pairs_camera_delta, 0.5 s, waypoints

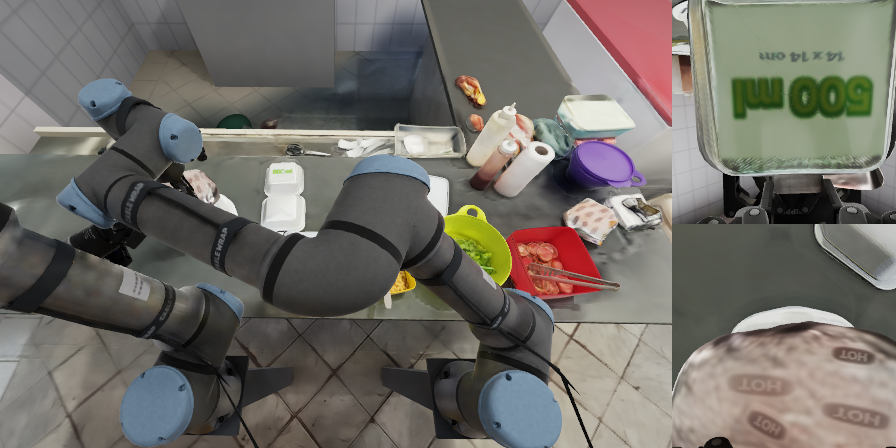R -388 -72 726, 1 46 89, 64 68 -36, 73. L -456 -40 669, 77 -58 26, -63 -68 36, 35. Camera 762, 0 -46 -89

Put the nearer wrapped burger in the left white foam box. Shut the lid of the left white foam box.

R: position x=-3 y=+26 z=+45 rotation rx=-0.1 ry=-0.2 rz=+0.0 grip=+1 | L: position x=-1 y=-1 z=+0 rotation rx=-0.1 ry=+0.1 rz=+0.0 grip=-1
